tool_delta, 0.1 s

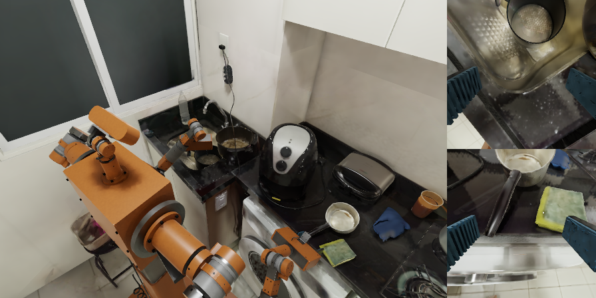R 332 935 482, 71 54 45, 58 -10 -81, 88. L -150 913 988, -2 94 33, 100 0 5, 88. Camera 985, -1 67 74, 100 1 0

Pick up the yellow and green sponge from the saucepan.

R518525492490497512500 L500500500500500500499
